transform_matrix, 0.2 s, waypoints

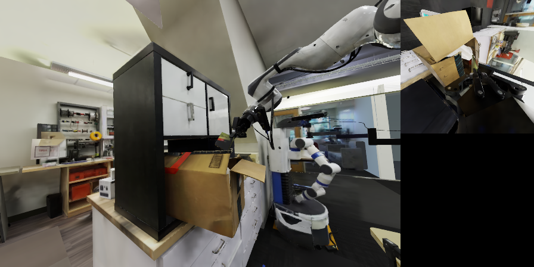R 603 -67 376, 33 72 -61, 8 62 78, 7. Camera 380 524 370, 57 -82 5, -82 -57 -5
matrix: -0.941 0.080 0.328 0.603 0.305 0.620 0.723 -0.067 -0.146 0.780 -0.608 0.376; gripper: 0.007

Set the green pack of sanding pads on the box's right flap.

matrix: -0.964 0.006 0.265 0.588 0.239 0.456 0.857 -0.101 -0.116 0.890 -0.441 0.366; gripper: 0.000
